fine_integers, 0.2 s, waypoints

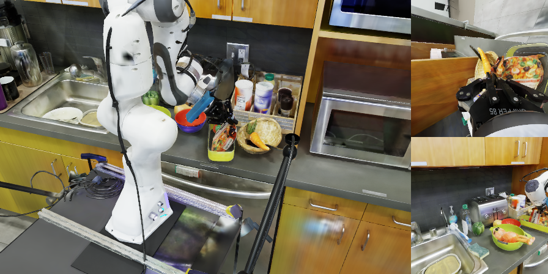R 417 -139 143, 22 -76 -61, -19 58 -79, 7. Camera -635 -503 897, 73 34 -60, 42 -91 0
41737,-13896,14264,-4050,26924,-13314,697

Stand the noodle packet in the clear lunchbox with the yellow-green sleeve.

41744,-13921,14284,-4051,26925,-13309,2822
